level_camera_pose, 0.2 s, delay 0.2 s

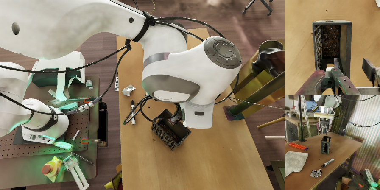R 131 541 179, -1 100 0, 74 1 67, 45. Camera 825, -1 89 45, 100 1 0
R533635295499600500574501567045

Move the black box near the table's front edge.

R533648295499600500574501567045
